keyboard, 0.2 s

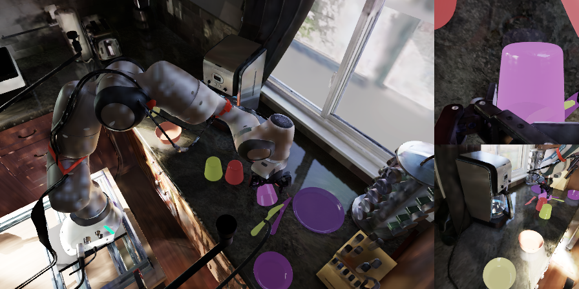R 192 879 519, 1 99 -11, 100 -1 1, 88. Camera 915, 0 76 65, 100 0 0

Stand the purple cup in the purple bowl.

> s3 i8
